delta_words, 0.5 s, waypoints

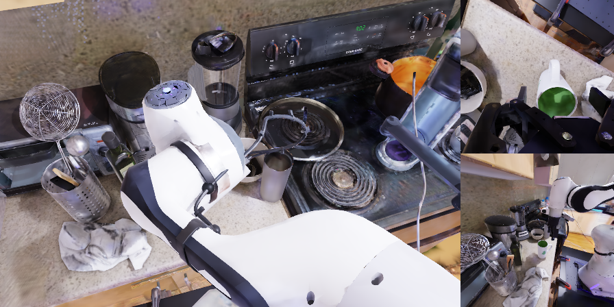R -85 624 325, 2 100 3, -72 3 -70, 88. Camera 832, 0 80 60, 100 0 0

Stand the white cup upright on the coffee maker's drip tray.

R left 4 down 19 away 4 ccw 5 tipleft 3
